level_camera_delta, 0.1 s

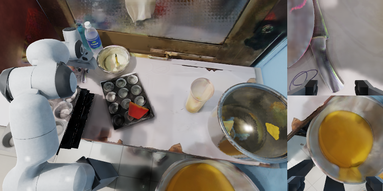R 205 650 -171, 1 100 -1, 63 -2 -78, 78. L -396 908 602, -2 96 -29, 98 -5 -20, 49. Camera 966, 0 91 42, 100 0 0

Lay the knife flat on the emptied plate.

L492498509503479502501
